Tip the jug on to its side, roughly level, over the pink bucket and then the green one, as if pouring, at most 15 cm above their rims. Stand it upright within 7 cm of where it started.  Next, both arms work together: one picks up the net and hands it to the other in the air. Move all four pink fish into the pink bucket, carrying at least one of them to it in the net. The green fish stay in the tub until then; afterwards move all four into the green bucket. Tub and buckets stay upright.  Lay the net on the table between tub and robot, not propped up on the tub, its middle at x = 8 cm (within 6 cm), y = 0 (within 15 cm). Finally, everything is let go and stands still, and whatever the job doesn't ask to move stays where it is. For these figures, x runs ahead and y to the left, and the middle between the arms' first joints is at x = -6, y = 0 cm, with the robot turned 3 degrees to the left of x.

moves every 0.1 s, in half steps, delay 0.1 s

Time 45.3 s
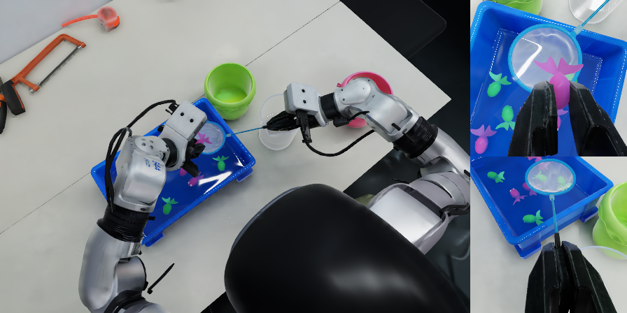C572 R517648313418556495494501600004e585622282 L484650304541580544577496436014e459613243

L511518512502502507500
L506512508503502506500
L503516506
L502518504
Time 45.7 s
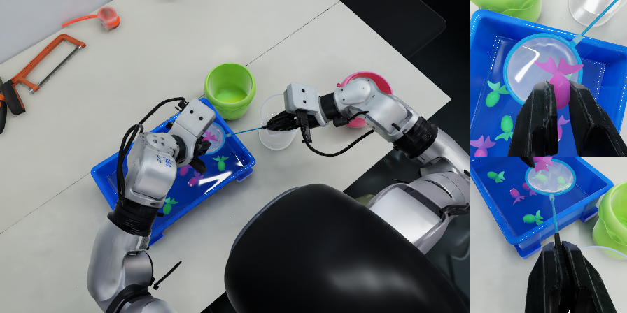C572 R517648313418556495494501600004e585622282 L486652306540580545576498435014e461614245

L504520504
L502516504
L502514504
L502514504
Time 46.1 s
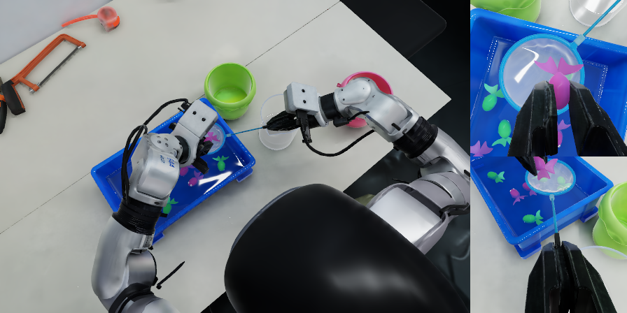C572 R517648313418556495494501600004e585622282 L487654306540580545576499435014e462616245

L501512501
L500508500
L499506499500500503514
L499504499500500503512
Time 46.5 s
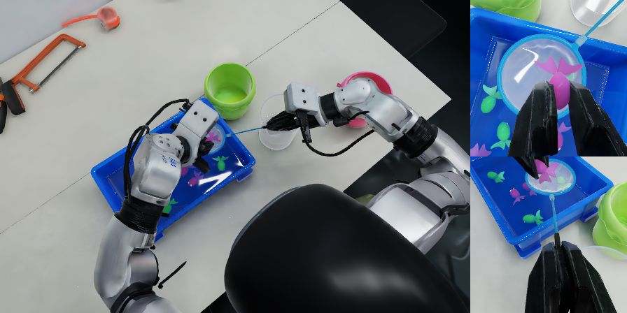C572 R517648313418556495494501600004e585622282 L487655307539580545576499435015e463616245

L500504500500500503508
L500504500
L500504500
hold
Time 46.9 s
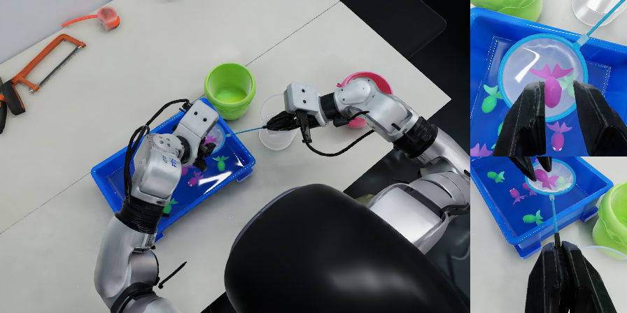C572 R517648313418556495494501600004e585622282 L487655307539580545576499436025e463616245

hold
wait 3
L494482495
L487464491
L468464476507502495506
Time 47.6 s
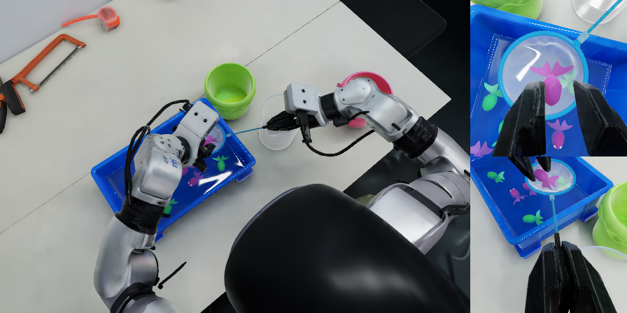C572 R517648313418556495494501600004e585622282 L486655306537581545577501436025e462616244

L453478463510504492506
L451488461512506492500
L466504466514510491500
L466518469517508491500
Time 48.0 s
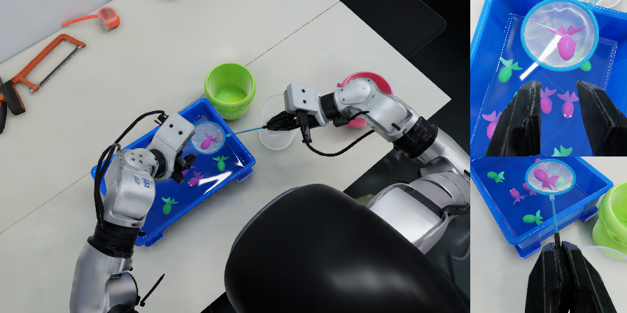C572 R517648313418556495494501600004e585622282 L477653300539579548577502436031e456616236

L466522475515506492500
L475522488514506496500
L486522498511506497500
L486526498508502497500
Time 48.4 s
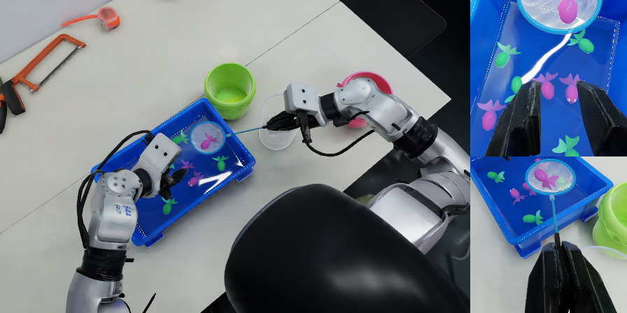C572 R517648313418556495494501600004e585622282 L472658295544573552574503433031e454619228

L487524496507502498500
L490520496
L491516498
L493514499503500497500
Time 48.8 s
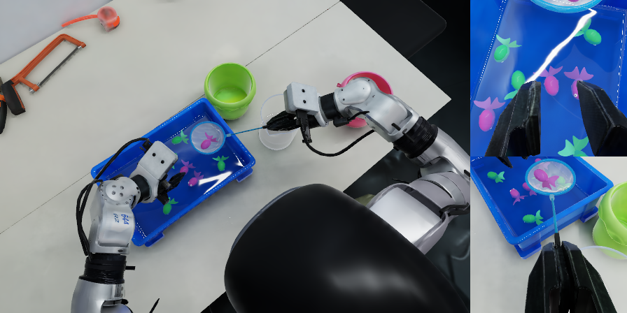C572 R517648313418556495494501600004e585622282 L471663295545571554574504433031e455622226

L494514497
L494514497503500497500
L494512497
L496506499
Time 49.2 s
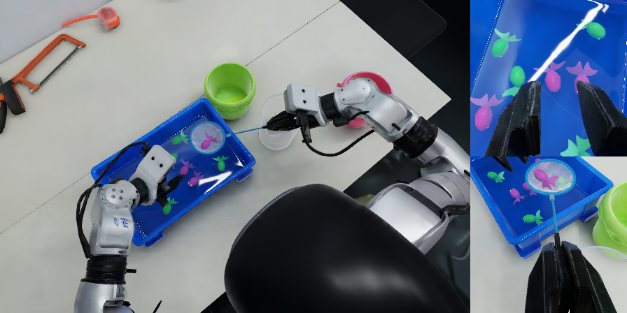C572 R517648313418556495494501600004e585622282 L470665294546570555574504433031e456623225

hold
hold
hold
L503518506501502499500
L508534510
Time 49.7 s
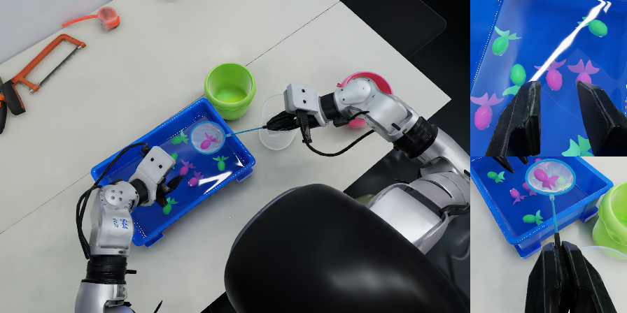C572 R517648313418556495494501600004e585622282 L470666295546570555574505432031e456624226

L509548514
L505550512
L503544511
L500538508
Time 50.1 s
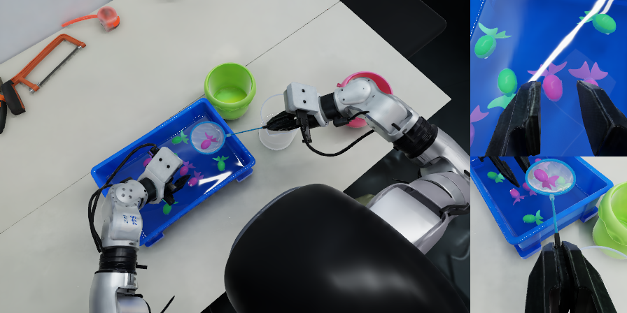C572 R517648313418556495494501600004e585622282 L472673297548569554572504431031e459627229

L502528507
L502522504
L499512501500498503494
L500506500501500501494
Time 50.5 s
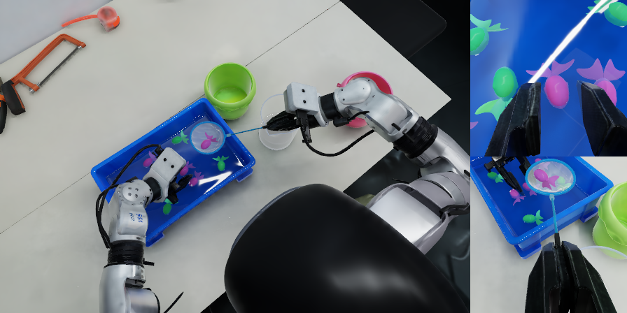C572 R517648313418556495494501600004e585622282 L473678298547569555573504431030e461629231

L500504497500500500488
L500502497500500500488
L501502499500500500489
L501502499500500500491
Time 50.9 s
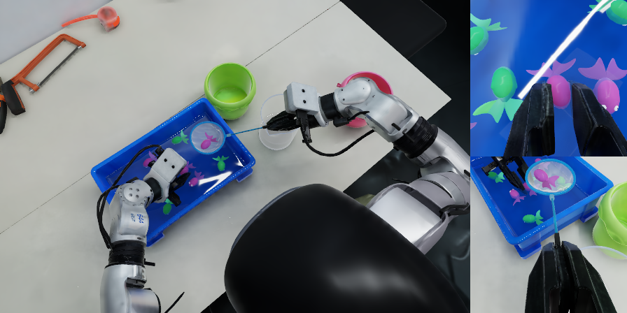C572 R517648313418556495495501600004e585622282 L473678298547569555573505432016e461629231

L500502500500500500492
L500502500500500500492
L501502499499500501495
L501502499497500500504
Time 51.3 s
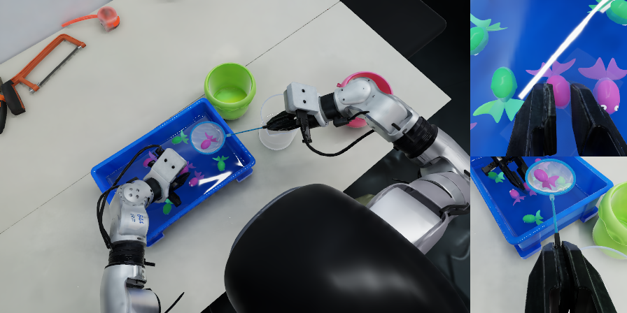C572 R517648313418556495495501600004e585622282 L473678298547569555573505431015e461629231

L492476490
L486450482
L483408480
L491378486
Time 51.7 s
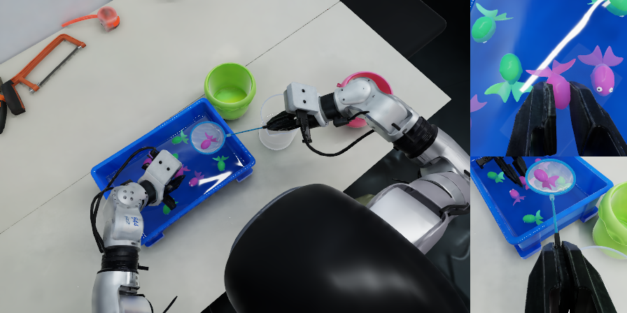C572 R517648313418556495495501600004e585622282 L469674295545571554573505432015e459626228

L501362493506502497500
L510360498504502496500
L507406501
L506454503
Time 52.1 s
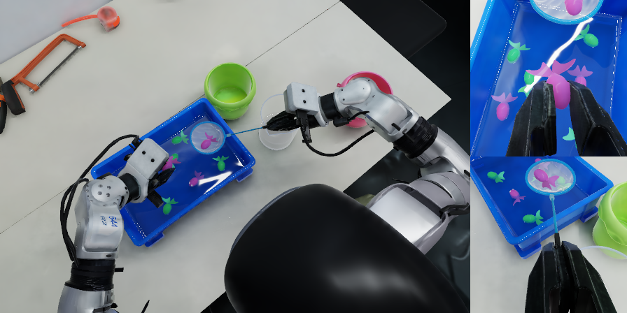C572 R517648313418556495495501600004e585622282 L468653294545571555573506432015e453618225

L503486503
L499488504
L499486504
L499486504
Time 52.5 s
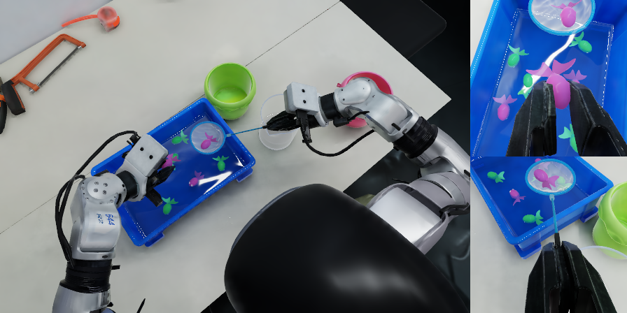C572 R517648313418556495495501600004e585622282 L469651294546570554573505432015e452616225

L499490504
L499494501
hold
hold
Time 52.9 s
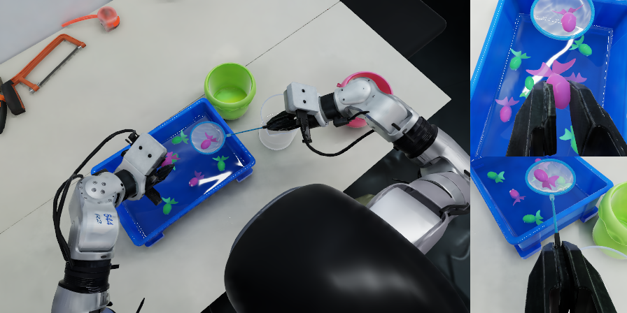C572 R517648313418556495495501600004e585622282 L469650294546570555573505432015e452616225

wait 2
L513500515
L527500530
L543502545
L540508545
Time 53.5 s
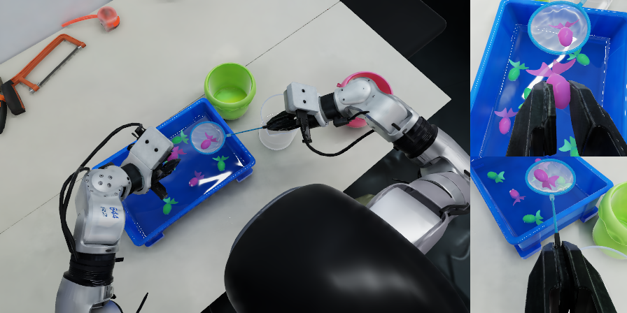C572 R517648313418556495495501600004e585622282 L473648298548569555572505431015e453616228

L536510538
L524514530
L520516529
L518514525
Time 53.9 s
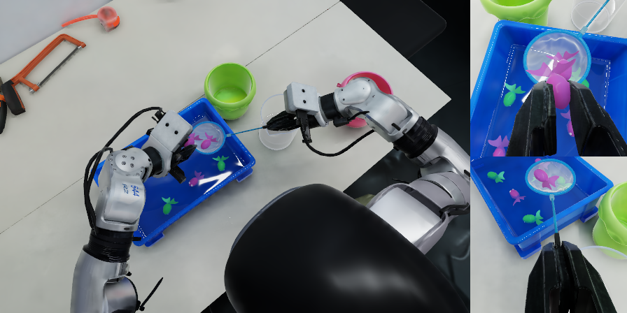C572 R517648313418556495495501600004e585622282 L480649304548568555572504431015e456617236

L509514519
L508514515
L506518511
L505518510
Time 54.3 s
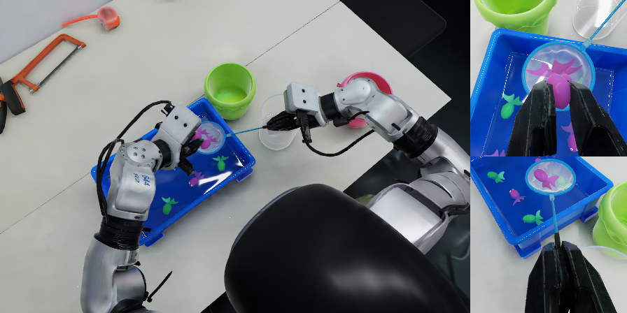C572 R517648313418556495495501600004e585622282 L483651308548569554573503432015e459618239

L506516508
L505518507
L503518506
L503516503
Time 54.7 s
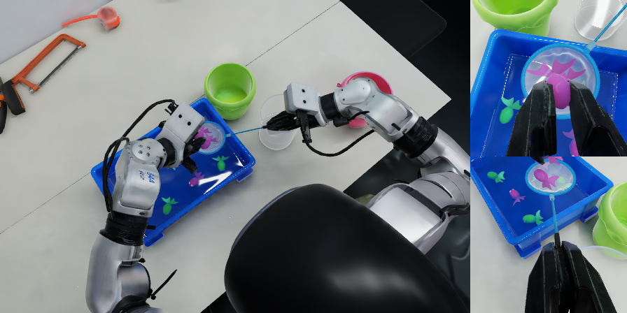C572 R517648313418556495495501600004e585622282 L484652309547569555573504432015e460618240

L501510501
L500508500500500503514
L500508500500500503511
L503506500500500503507
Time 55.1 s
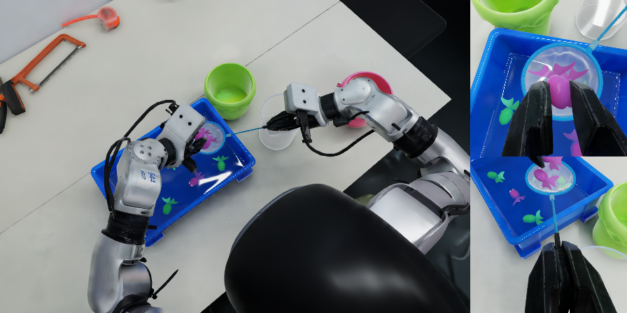C572 R517648313418556495495501600004e585622282 L484653309547569555573504432022e460619240

L503506500
L501504499
L501504499
hold
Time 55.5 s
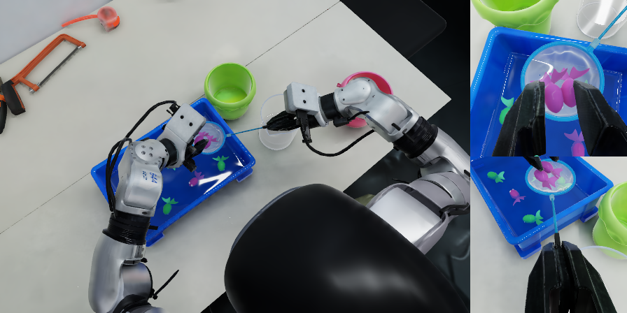C572 R517648313418556495495501600004e585622282 L484654309546569555573505432025e460619241

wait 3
L500474500499500499506
L500448500499500499506
R506498503500504500497 L500454500
R512496505499508499497 L501474499
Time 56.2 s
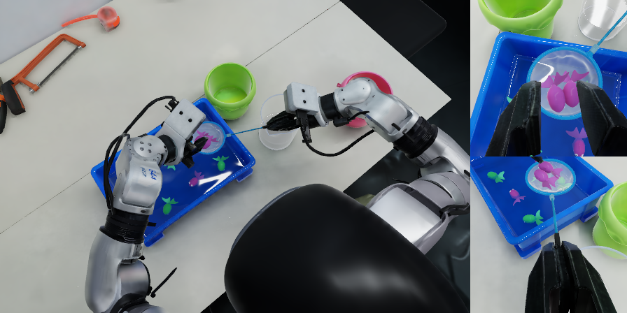C572 R517648313418556495495501600004e585622282 L483649310545570555573506432030e460617241

R527488511500518500497 L495508482487500496500
R538480515499524501497 L487524469477500498500
R552470523500534503497 L478542453463500499500
R558462531503540503497 L473552446456500498500
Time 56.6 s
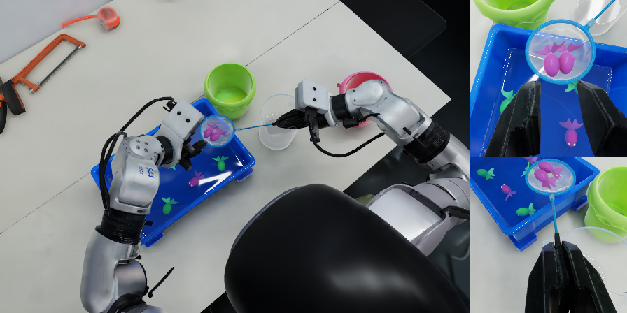C572 R523647315419558504506502600004e588621278 L482651306546574549573500432031e459615241

R561460534503546503497 L470556441450498498500
R560460535501546501497 L469558439450498498500
R557468535501546501497 L469558439452498500500
R557476535500548500497 L469558439452498500500
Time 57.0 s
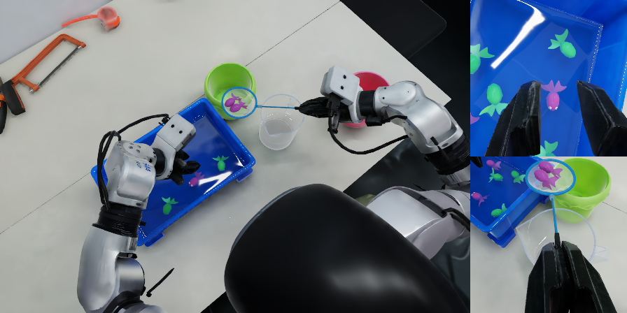C572 R533641321422557526532500595004e591620272 L478660296547584526573480434031e459614242

R557486535500548500497 L478536461469500502500
R556492534499548499497 L484516482485498502500
R561496525499542499497 L490502496
R569498514497538497497 L494498500
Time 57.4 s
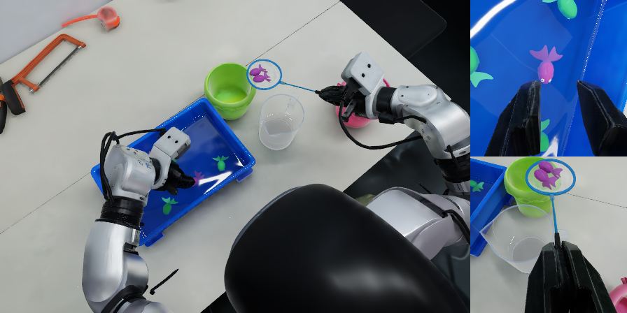C572 R543638327433557547558500582004e591621268 L476666290547587512573469439031e460614244

R578496498496528496497 L496498502
R583494486494522495497 L496498502
R569494484496514496497 L497498500
R570494485498512496497
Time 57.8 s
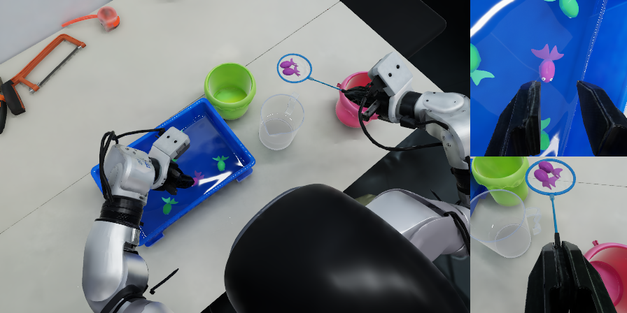C572 R555638326443561556570500571004e593620262 L475666290547588511573469439031e460613244

R576496482498514496497
R574498484497514494497
R574498484498514496497
R580502483497514494497
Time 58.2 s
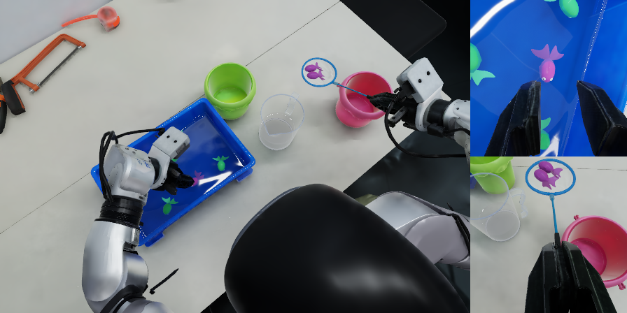C572 R567637322448563558575501567004e594616254 L475666290547588512573469439031e460613244

R577504483497514494497
R570502485497512494497
R564504485497510494497
R559504486497510494497
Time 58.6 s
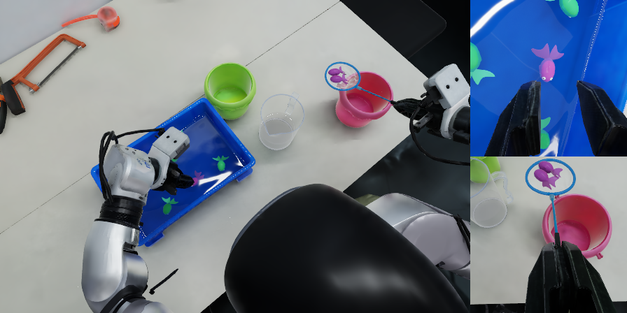C572 R578638319453565559579501562004e595614249 L475666290547588511573469439031e460613244

R552504487497510494497
R543504488498508496497
R538504491498508496497
R532504491498508496497
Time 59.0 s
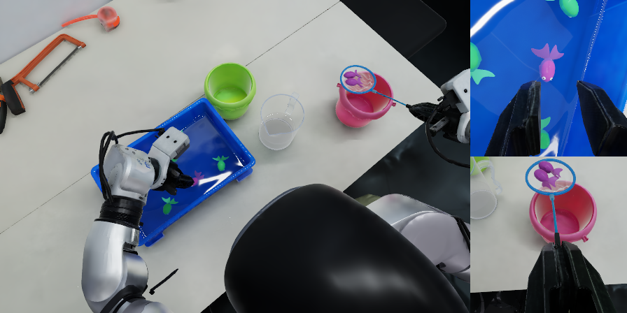C572 R584638318456566561581500559004e594612247 L475666290547588511573469439031e460613244

R529504491497506494497
R531504490497506497497
R531502490497506497497
R528502490498506496497
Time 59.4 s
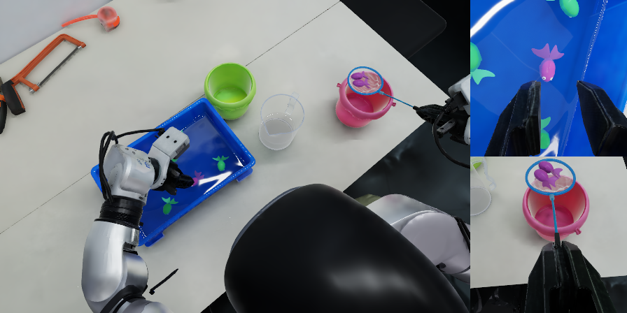C572 R588639317457567561582500557004e594612247 L475666290547588512573469439031e460613244

R522502490497506494497
R517502493498504496497
R512500495
R512500495
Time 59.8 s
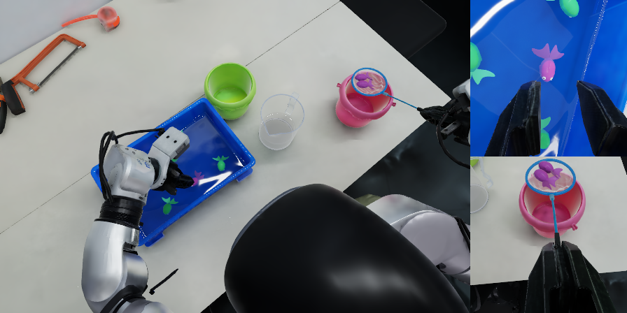C572 R589639316458567561582500557004e594612246 L475666290547588512573469439031e460613244

R512500495
R512500495
R510500495
R506500497
hold
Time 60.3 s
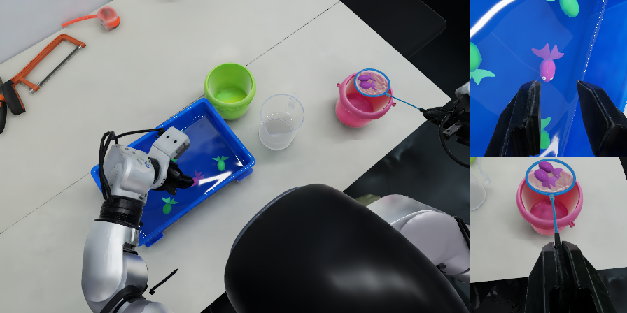C572 R591639316459568561583499556004e594611246 L475666290547588512573469439031e460613244

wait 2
R500506503498500496497
R499512504495498493497
R495522506494494486497
R492528506491492483497
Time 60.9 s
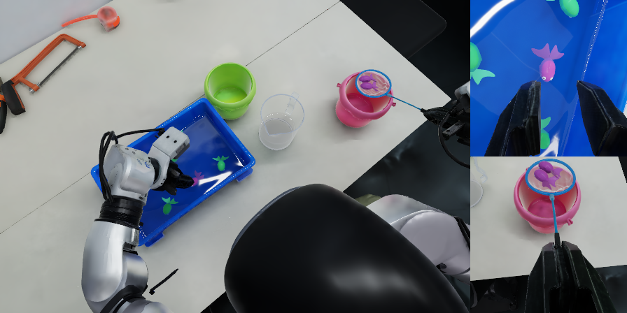C572 R591640316461569561583497556004e595611246 L475666290547588512573469439031e460613244

R493530507495490479497
R493528507498486479497
R496522507504482474497
R495516509508476470497
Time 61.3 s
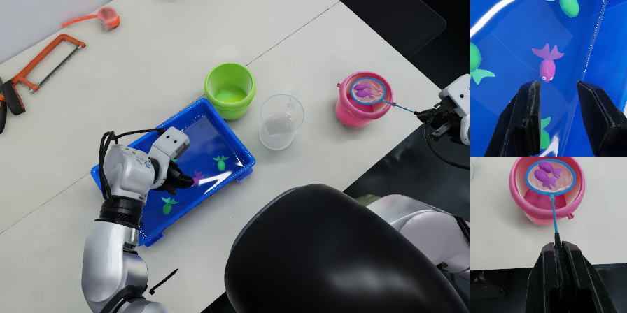C572 R591644317466575557579489561004e595611248 L475666290547588512573469439031e460613244

R496512507513472468497
R497512506514470467497
R496510507517470467497
R497510506517470467497
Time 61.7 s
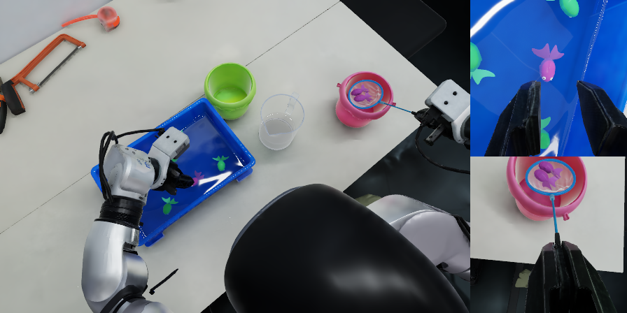C572 R591646318472577557565471571004e595610247 L475666290547588512573469439031e460613244

R497508506518468468497
R497506506520468469497
R499506504520470469497
R500504503520470469497
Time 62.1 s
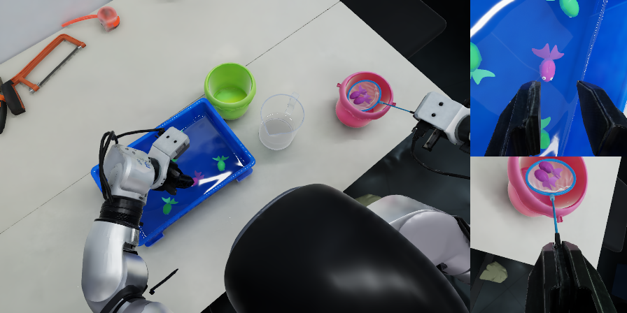C572 R591647320476575561544452576004e594611246 L475666290547588512573469439031e460613244

R499504504520468469497
R499504504520468472497
R497504503520468472497
R497504503520468472497
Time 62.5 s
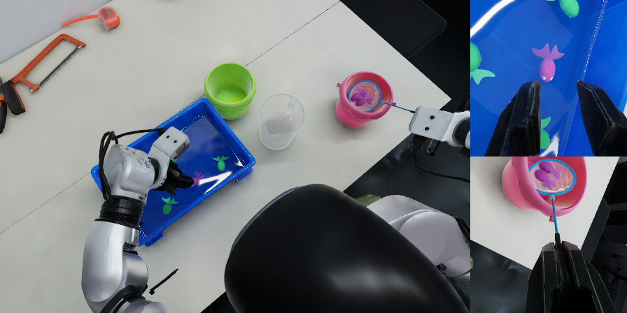C572 R592647320478572566519437575004e594611244 L475666290547588512573469439031e460613244

R496502502520468472497
R496502502521470473497
R494502503521470473497
R495502506521468473497
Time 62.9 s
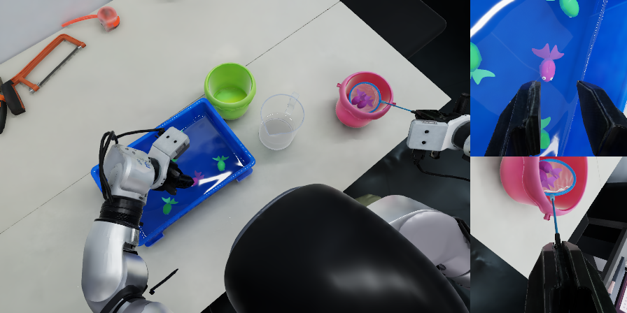C572 R592647321478568570494427568004e594612244 L475666290547588512573469439031e460613244

R496502504520468472497
R496500504520468472497
R494500503521468471497
R496500504521468471497
